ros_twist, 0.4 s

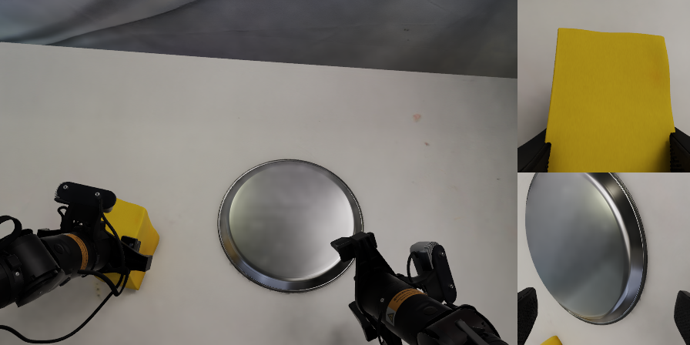R 228 -170 100, 56 33 -76, -68 -35 -65, 95. L 262 189 91, 49 -10 -87, -20 -98 0, 55. Camera 9 -47 734, 52 3 -85, 6 -100 0

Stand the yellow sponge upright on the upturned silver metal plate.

right_twist: {linear: {x: -0.021, y: -0.016, z: 0.052}, angular: {x: 0.01, y: -0.04, z: 0.00}}
right_gripper: {position: 0.096}
left_twist: {linear: {x: 0.000, y: 0.000, z: 0.000}, angular: {x: 0.00, y: 0.00, z: 0.00}}
left_gripper: {position: 0.050}
